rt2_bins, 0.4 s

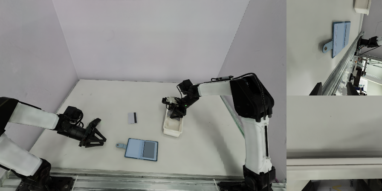R 402 -159 29, 12 45 -88, 97 -25 0, 53. L 179 211 65, -6 -88 -47, -3 -47 88, 34. Camera -183 19 664, 76 0 -65, 2 -100 2

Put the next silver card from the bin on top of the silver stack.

0 128 128 154 137 126 129 131 128 128 128 128 128 128 164
